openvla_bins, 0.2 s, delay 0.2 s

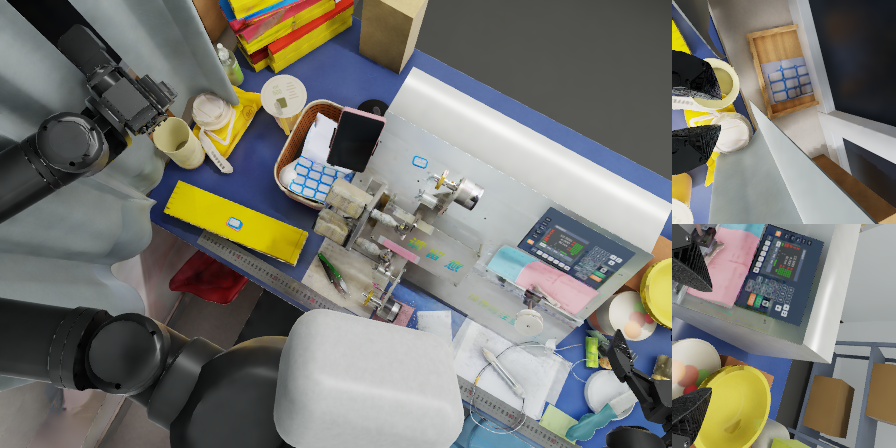R 550 189 877, 10 -69 72, 99 10 -4, 92. L -332 -227 925, -15 -24 96, 76 -65 -5, 24. Camera 1118, 0 -17 -98

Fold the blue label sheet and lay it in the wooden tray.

done
